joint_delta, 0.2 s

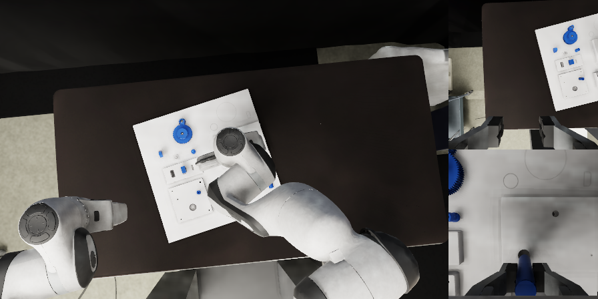R joints 12 31 13 -123 -13 149 67, 501 -10 58, -5 -2 -100, 22 -98 1, 15. L joints 1 -24 13 -151 8 128 55, 381 350 292, 1 2 -100, -3 -100 -2, 37. Camera 402 23 1285, 10 -1 -99, -10 -99 0

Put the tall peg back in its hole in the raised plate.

R503505497505497500502494 L500500500500500500500499
